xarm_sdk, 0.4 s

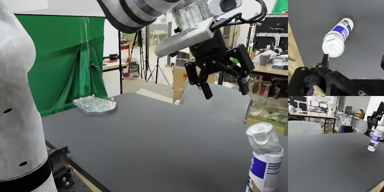R 406 -194 278, 24 -36 -90, 4 93 -36, 88. Camera -55 -416 436, 64 70 -31, 74 -67 0
arm.set_servo_cartesian([405.5, -194.2, 278.4, -158.1, 13.6, -177.3])
arm.set_gripper_position(850)

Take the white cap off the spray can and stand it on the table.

arm.set_servo_cartesian([422.1, -228.4, 263.6, -157.2, 14.0, -177.5])
